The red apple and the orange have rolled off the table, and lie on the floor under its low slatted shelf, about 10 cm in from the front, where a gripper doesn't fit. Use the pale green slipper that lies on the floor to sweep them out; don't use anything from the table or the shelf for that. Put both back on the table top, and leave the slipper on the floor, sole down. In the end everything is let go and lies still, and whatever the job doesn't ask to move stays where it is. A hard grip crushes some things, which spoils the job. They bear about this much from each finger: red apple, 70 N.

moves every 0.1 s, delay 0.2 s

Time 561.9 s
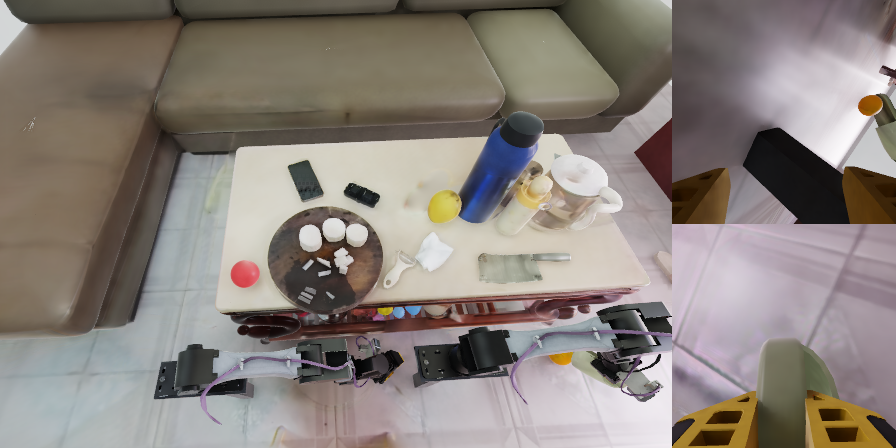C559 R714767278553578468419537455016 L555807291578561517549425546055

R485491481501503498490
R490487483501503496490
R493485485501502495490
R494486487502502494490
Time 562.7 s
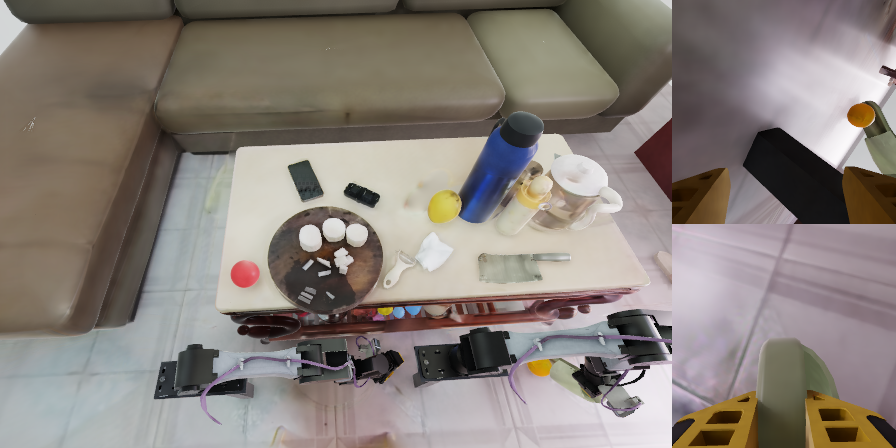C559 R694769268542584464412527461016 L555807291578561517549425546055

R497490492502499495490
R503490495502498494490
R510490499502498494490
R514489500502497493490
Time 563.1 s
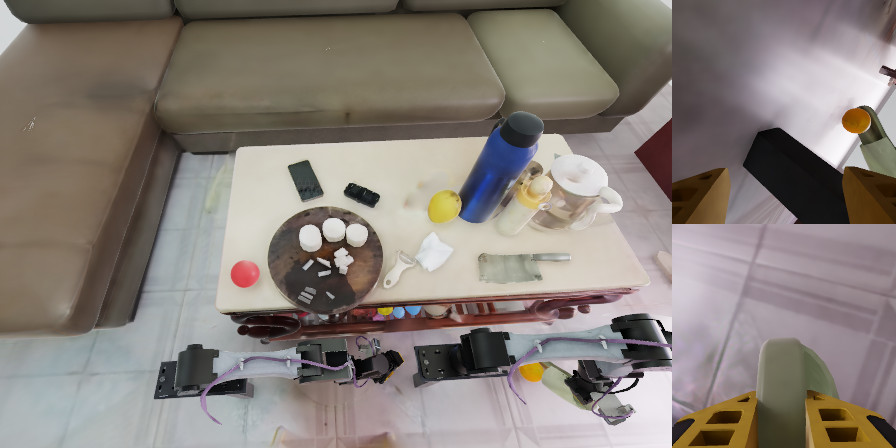C559 R686769264538585463410524463016 L555807291578561517549425546055

R515490501502498493490
R515490501502498493490
R515490501503498493490
R515490501503498493490
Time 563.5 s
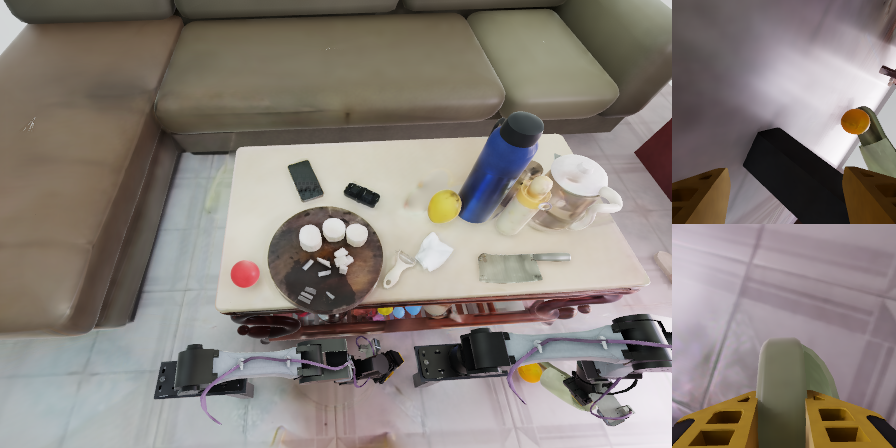C559 R685769263538585463410524463016 L555807291578561517549425546055

R514490501502498493490
R513491501502499494490
R511493502502499495490
R507496502501500497490
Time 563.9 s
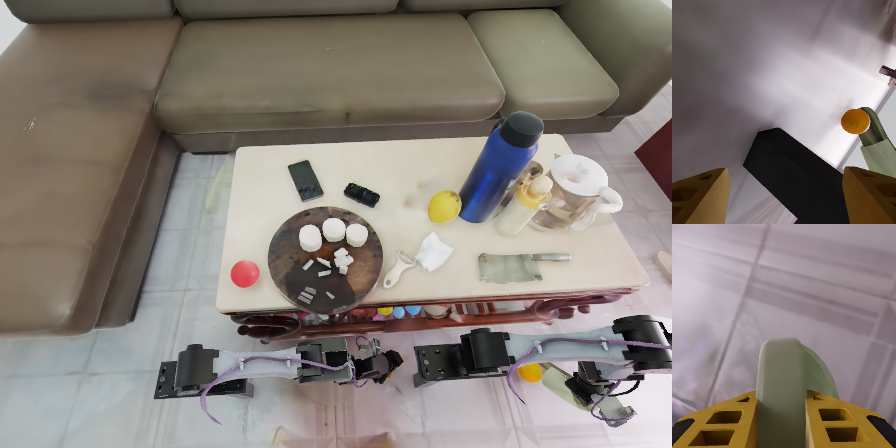C559 R687768263540584464411526462016 L555807291578561517549425546055

R504498501
hold
hold
hold
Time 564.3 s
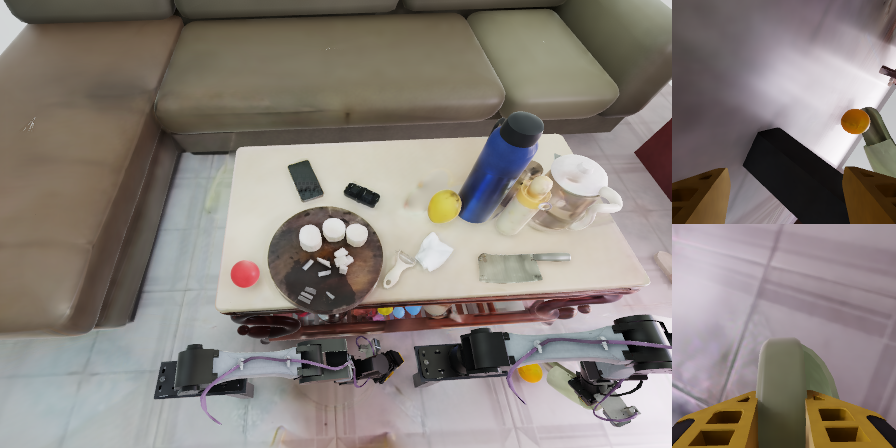C559 R689767264543583466412529462016 L555807291578561517549425546055

R503497499
R504494499
R509486496
R513478493
R517471482497501501490
R519468472494500501490
R509471460486497508490
R496476452479494515490
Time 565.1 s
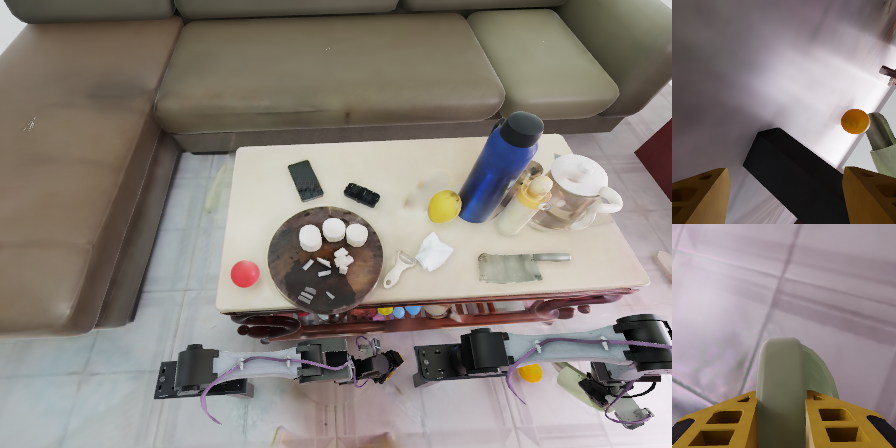C559 R694760261546581465413533462016 L555807291578561517549425546055

R478490458477490525490
R466502466477488531490
R456513478479486536490
R451519486481485538490
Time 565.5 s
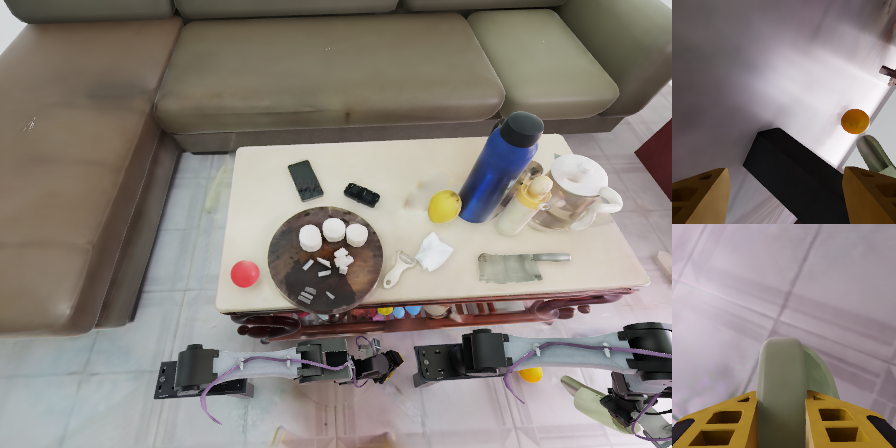C559 R696753249542579455414520453016 L555807291578561517549425546055

R445525490483485539490
R438532493484485542490
R430542496485485544490
R423551498485485547490
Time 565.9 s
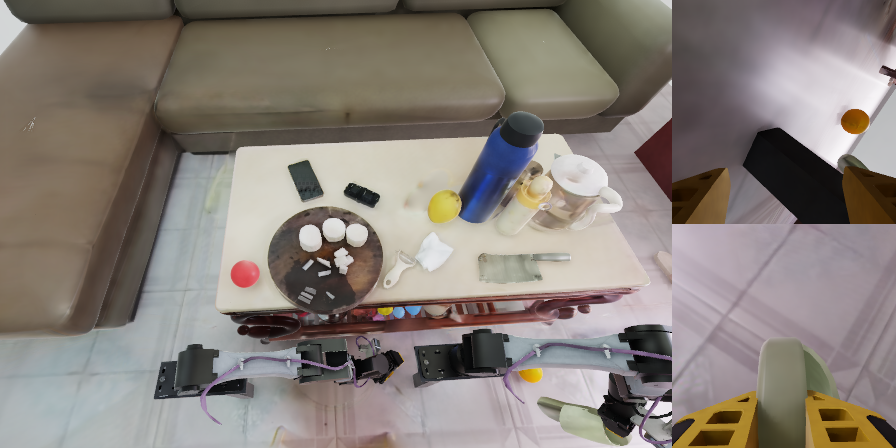C559 R688753244530579446420490440016 L555807291578561517549425546055

R414562499485485549490
R411566501485484550490
R411569503485483549490
R413569504485483547490
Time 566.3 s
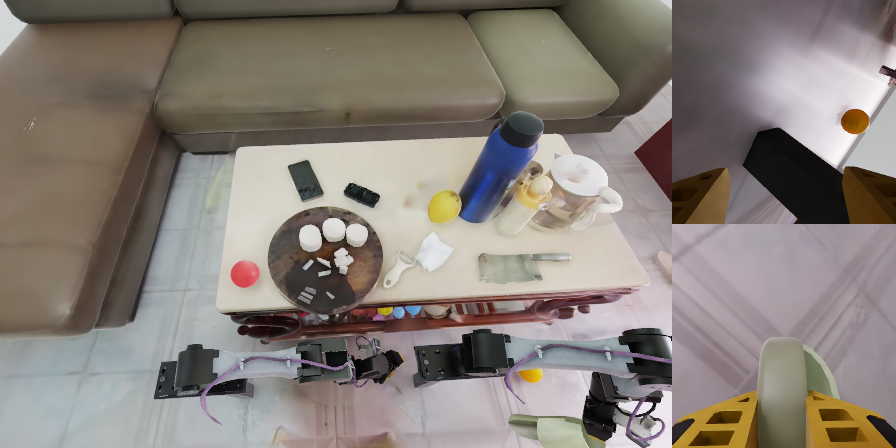C559 R678761242517578439433464435016 L555807291578561517549425546055

R419567502484482543490
R427564500484482539490
R434558499484482535490
R439554498485482533490
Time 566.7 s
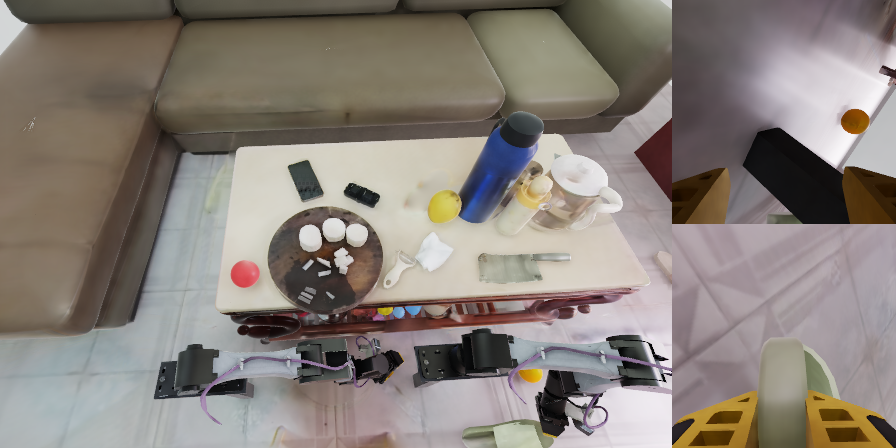C559 R653785242496572431468433433016 L555807291578561517549425546055

R444548498485482531490
R448545498487484529490
R457538499489486525490
R464533500491488521490
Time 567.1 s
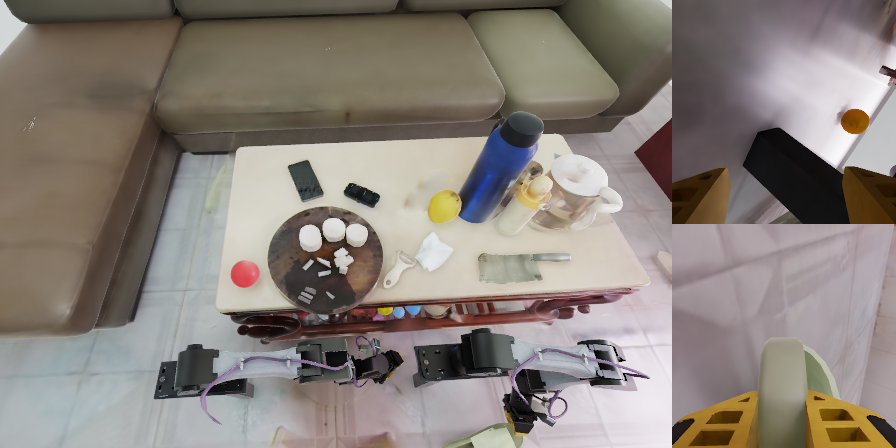C559 R640802242492561422498421438016 L555807291578561517549425546055

R471524500493491517490
R474518501495493514490
R475512501496495511490
R475508502497497510490
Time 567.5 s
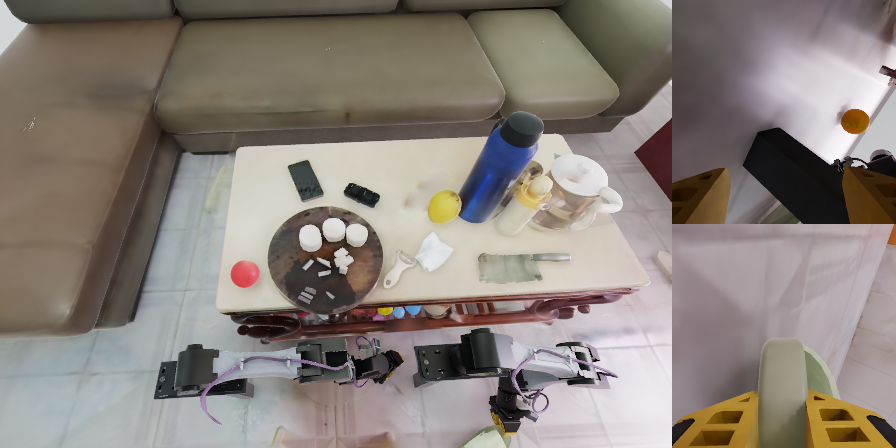C559 R637810241493555417515418445016 L555807291578561517549425546055

R474507502497498509490
R474507502497498509490
R474507502497498509490
R473507502497498509490
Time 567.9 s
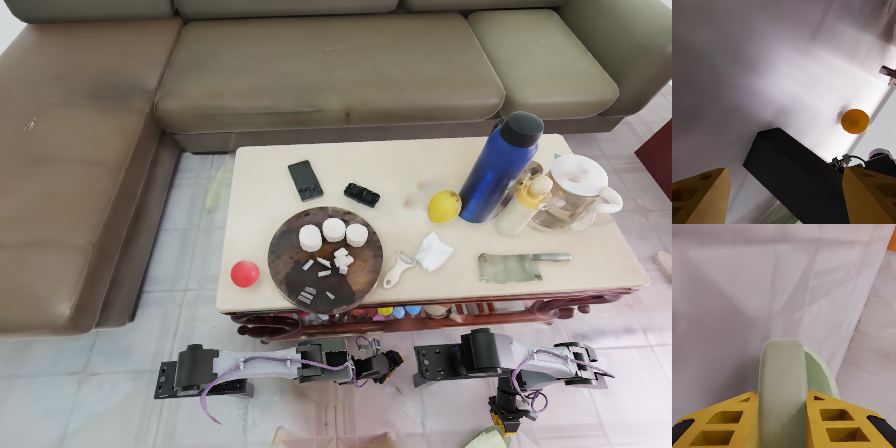C559 R637811241494555416517418445016 L555807291578561517549425546055

R475506502497499508490
R479504501498499507490
R486502500499500505490
R492500500500500503490
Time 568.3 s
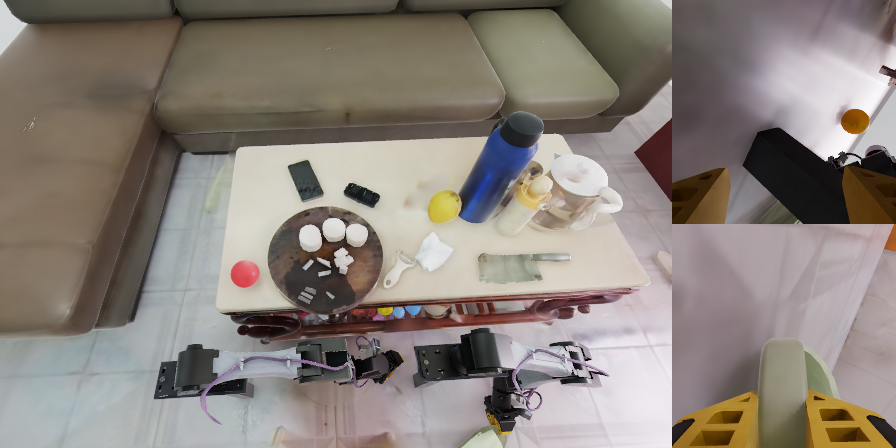C559 R633813241493552415521417448016 L555807291578561517549425546055

R495498500
R496498500
R498499500
hold
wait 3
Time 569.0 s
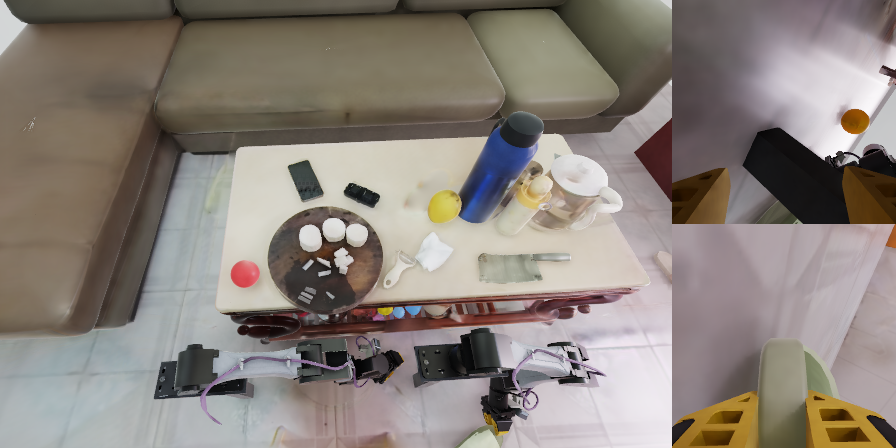C559 R632813241493552415522417448016 L555807291578561517549425546055

hold
hold
hold
hold
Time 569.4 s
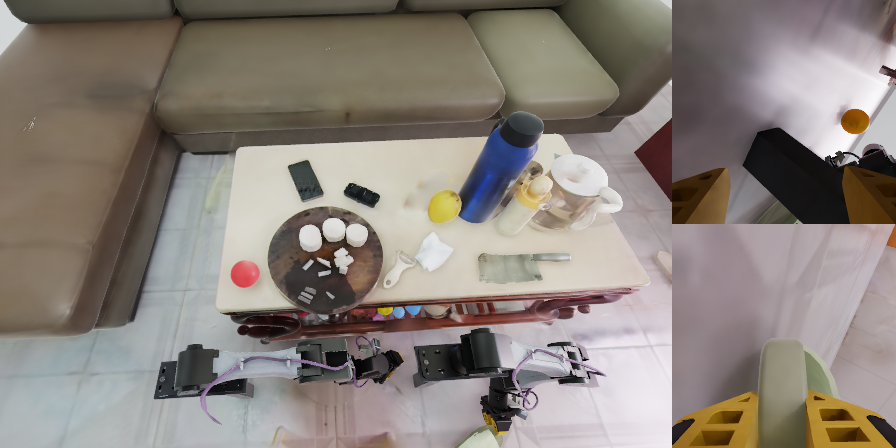C559 R631813241492552415523418448016 L555807291578561517549425546055

R501501500
R501502499
R501503499
R499505500
R498505500
R498504500
R498503500
R498503500
R498503500
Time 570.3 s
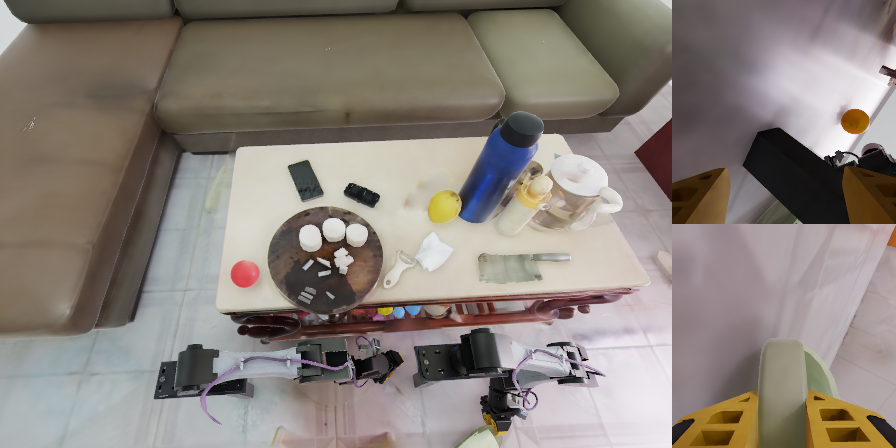C559 R631814241492552415523418448016 L555807291578561517549425546055

R498503500
R498503500
R498503500
R499502500
R499502501
R500502501
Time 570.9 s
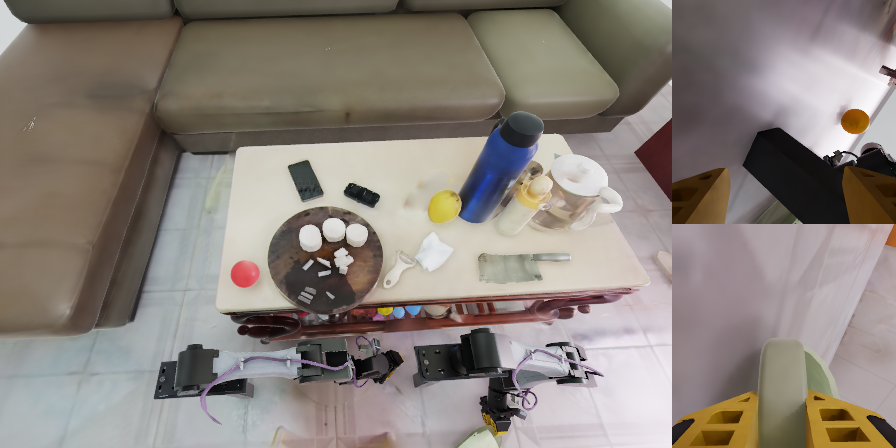C559 R631814241492551414524417449016 L555807291578561517549425546055

R499502501
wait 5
R500501500501500500532
R500501501501500500532
R501501500501500500523
R502499499
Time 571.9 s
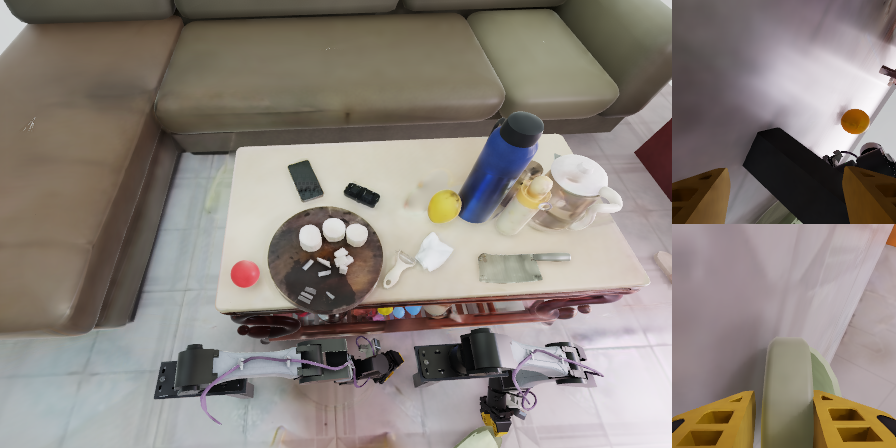C559 R630814241492551414524418448034 L555807291578561517549425546055

R503497499
R503497499
R504497500
R505497502
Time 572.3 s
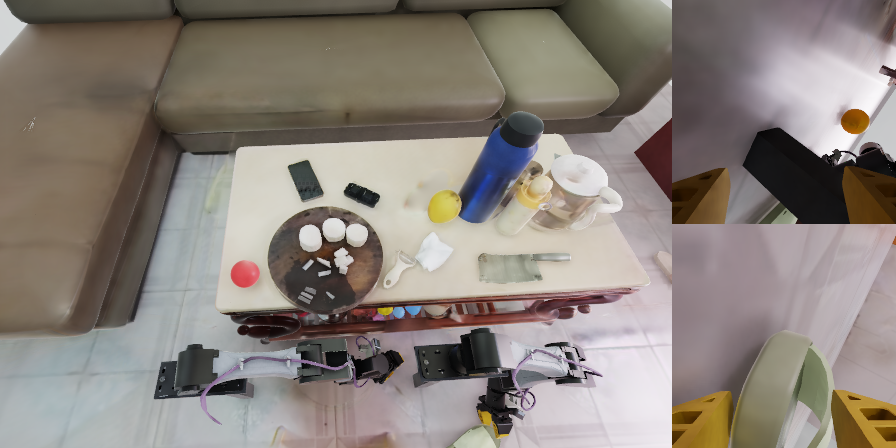C559 R630815241491552415524419447046 L555807291578561517549425546055

R505497505
R506497508
R506497511
R505496512
R501496512
R499496512
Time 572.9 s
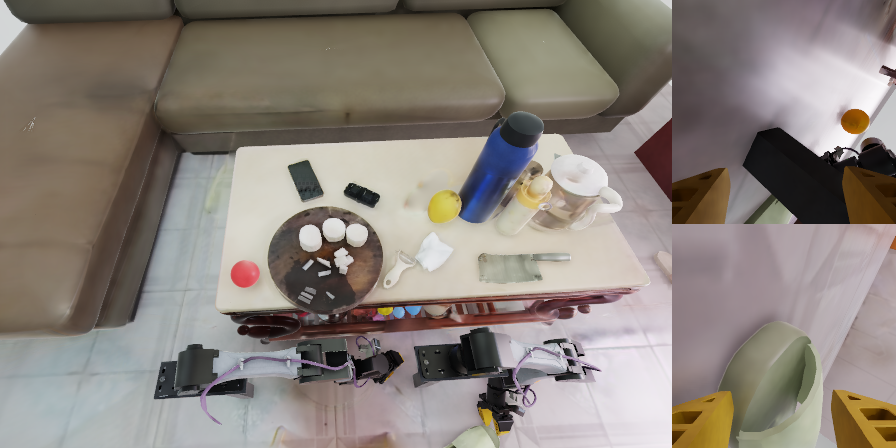C559 R631815243492552415525418448046 L555807291578561517549425546055

R499494513
R500494515499502499500
R505489517500503498500
R510484519500503496500
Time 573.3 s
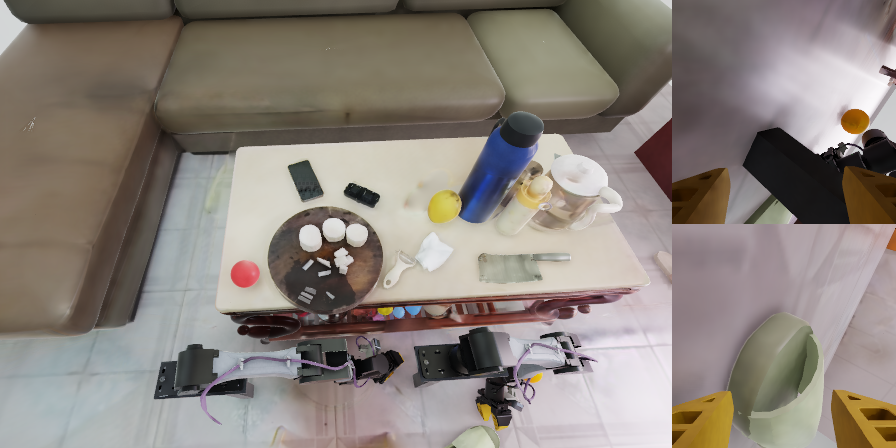C559 R630814246493551414526418449046 L555807291578561517549425546055

R508475516501503497500
R510467513501503497500
R513468509501503497500
R511475506501503497500
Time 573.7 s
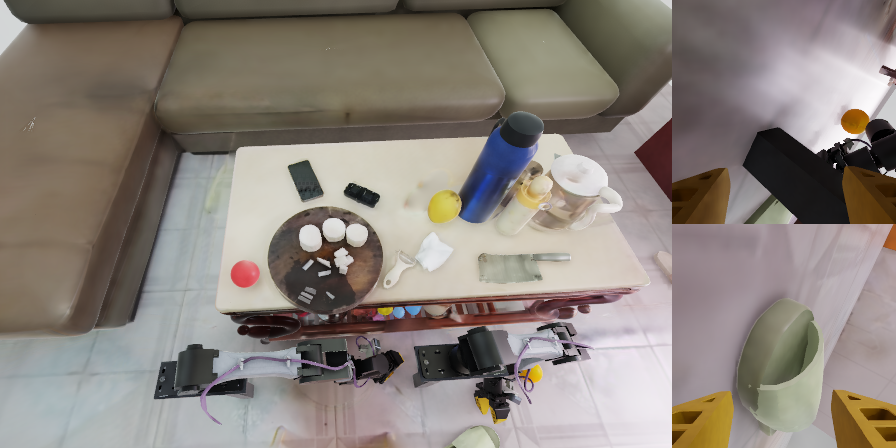C559 R629811251493550414526418450046 L555807291578561517549425546055

R508485505501502497500
R504490504
R505493504
R508493504
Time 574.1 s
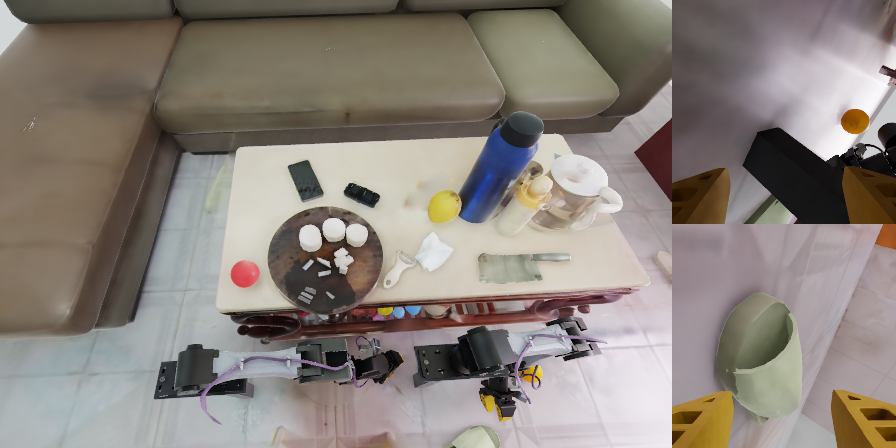C559 R631805252492550414525417449046 L555807291578561517549425546055

R508493504
R508493504
R508493504
R507495502
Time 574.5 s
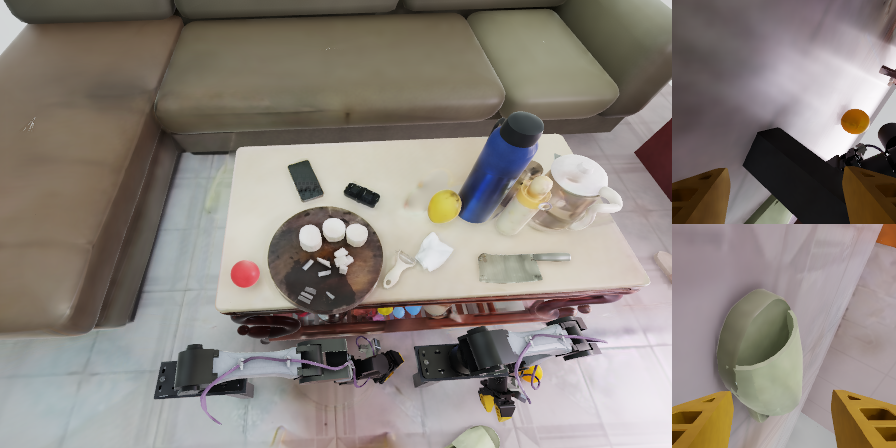C559 R630805252492551414525418449046 L555807291578561517549425546055

R503497501
hold
R497500499
R498500500
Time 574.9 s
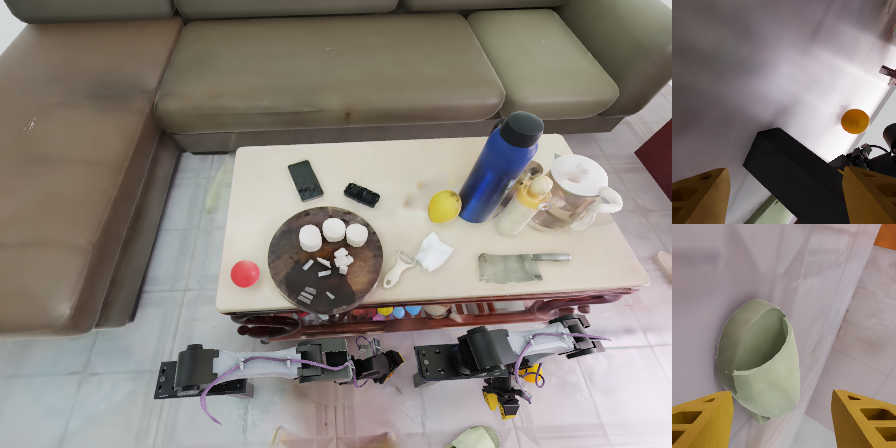C559 R633803254493551415522417448046 L555807291578561517549425546055

hold
hold
R502501501501501500540
R505501503502501499540
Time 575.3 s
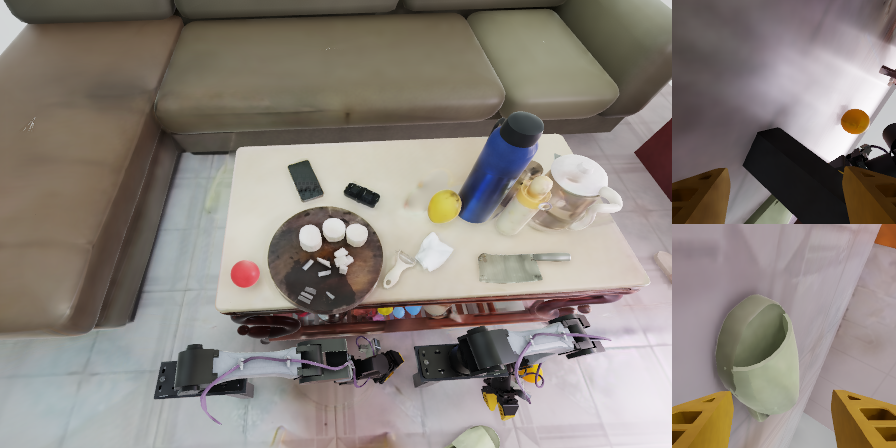C559 R632803253492551415523418448046 L555807291578561517549425546055

R512500509506502496526
R520500514510504494508
R530498521516506490500
R537498526520507488500
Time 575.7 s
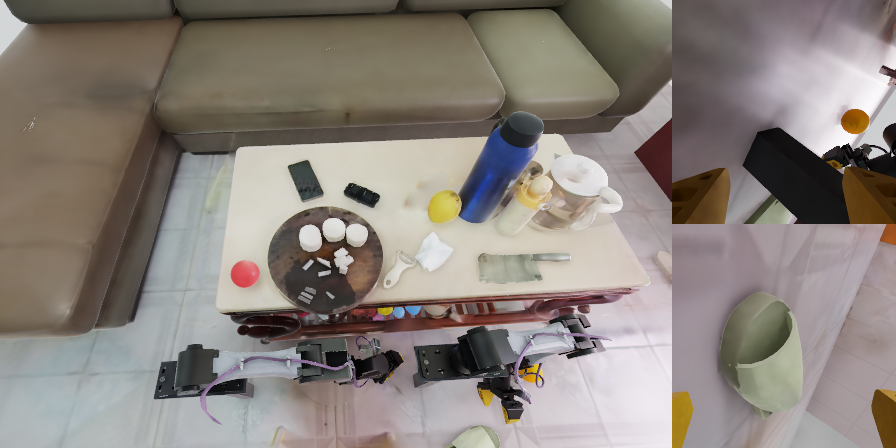C559 R633803254490554416522419446090 L555807291578561517549425546055

R543499533525509485500
R549501538530510483500
R553502542533511480500
R556501545535511479500
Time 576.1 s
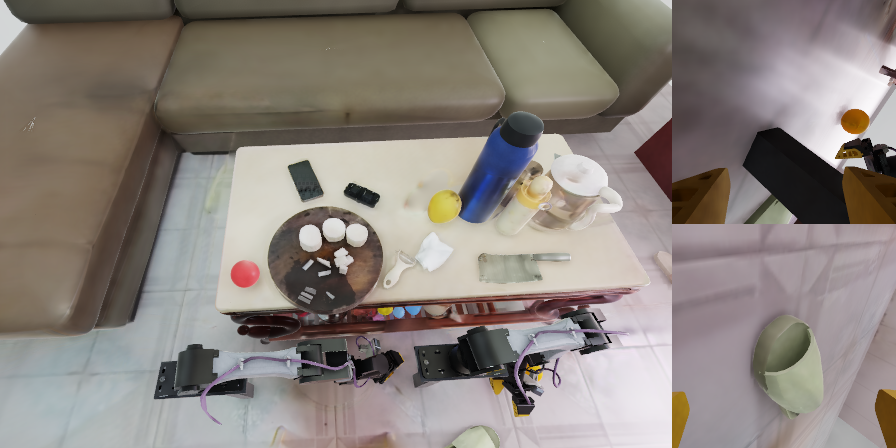C559 R642801262489569429512430430092 L555807291578561517549425546055

R558501545536512478500
R558500545536512478500
R554499540534511479500
R553496536532511480500
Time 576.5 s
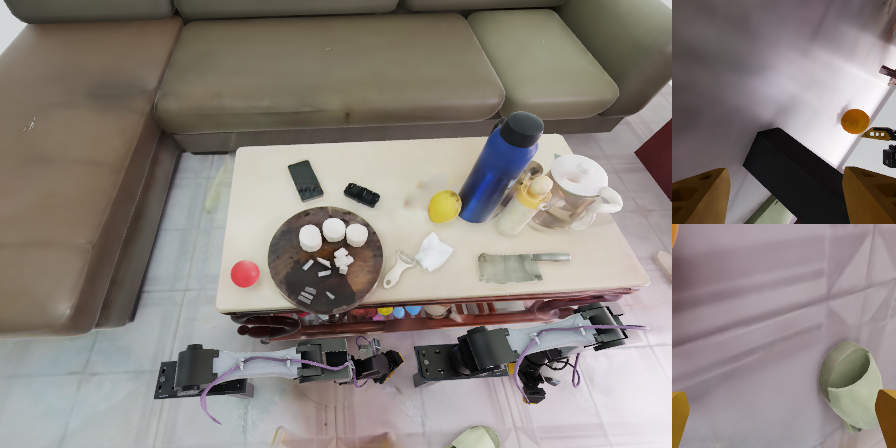C559 R654799275494589455495455411092 L555807291578561517549425546055

R547495531527509482500
R544494527523507483500
R539494520518505485500
R535494515514504487500
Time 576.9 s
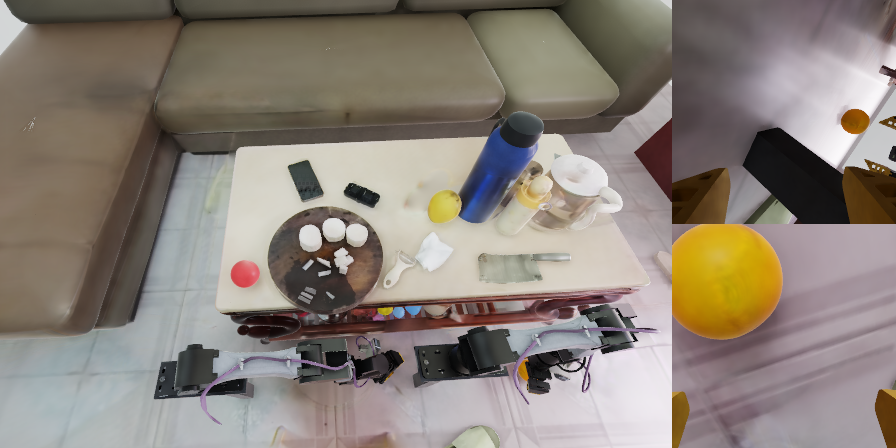C559 R662799284500598479482479404092 L555807291578561517549425546055

R531494509509503488500
R529494505506502489500
R528494503505501489500
R527494502504501490500
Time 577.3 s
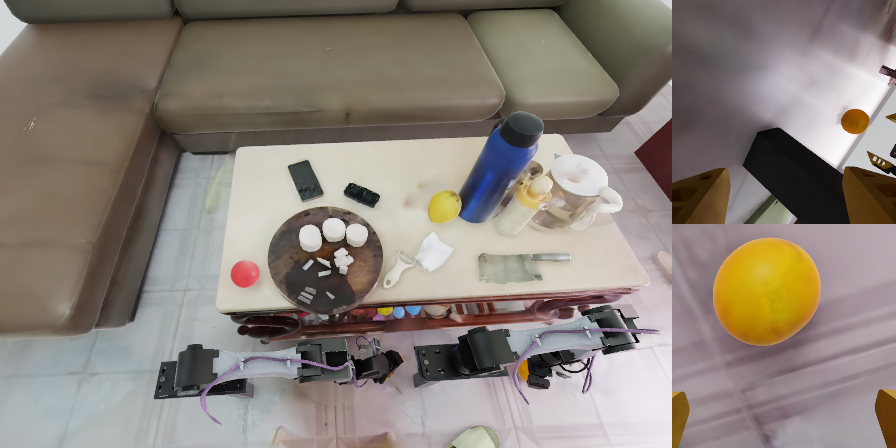C559 R665799289503600491477492403092 L555807291578561517549425546055

R527494501504501490500
R527494501503501490500
R525494501503501491500
R521495501502500492500
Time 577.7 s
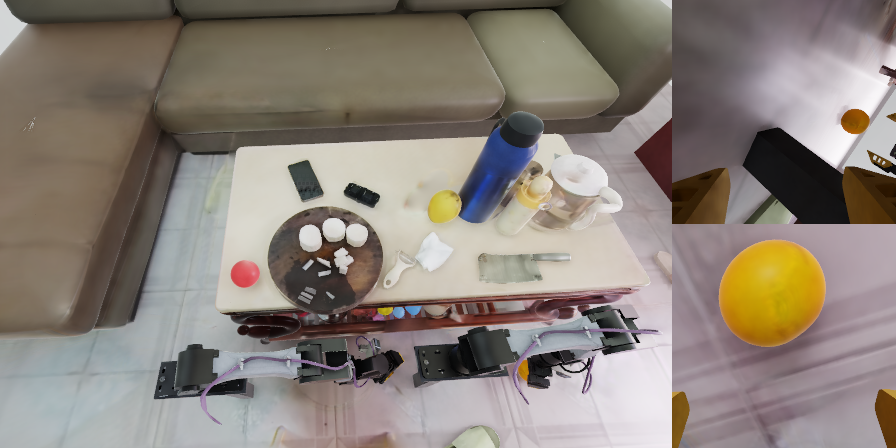C559 R666799290504600493477494403092 L555807291578561517549425546055

R515497502501500494500
R509499501500499497500
R504500501
hold
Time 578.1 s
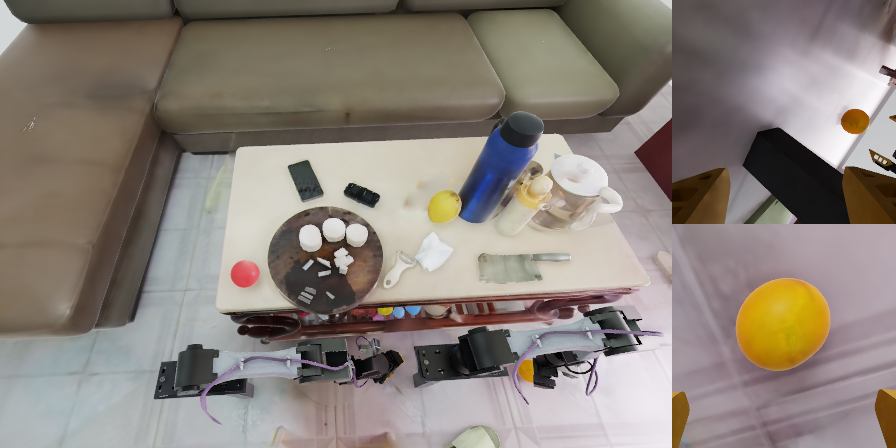C559 R671798290510599495475497403092 L555807291578561517549425546055

hold
hold
R498501500
R497501500
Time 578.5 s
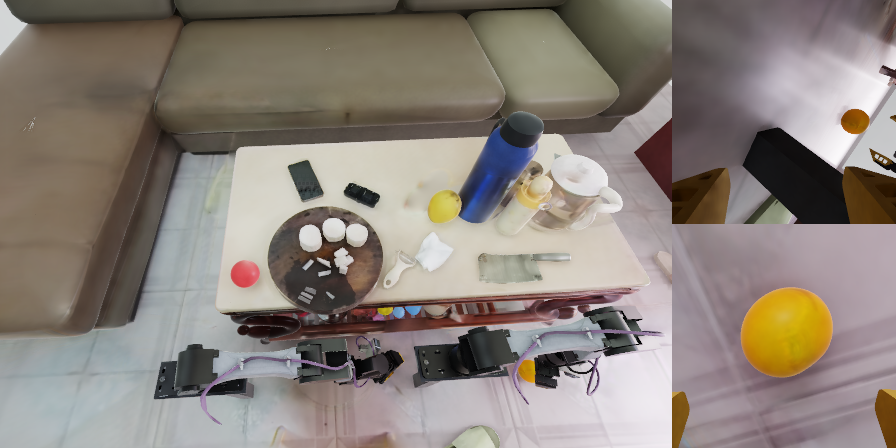C559 R673798290512599495475498403092 L555807291578561517549425546055

R497501500
R497501500
R497501500
R498501500
R498501500
R499504500
R499507500
R500515499501500501500
R497524497
R491538495501501505500
R480550492501501509500
R473555491501502511500
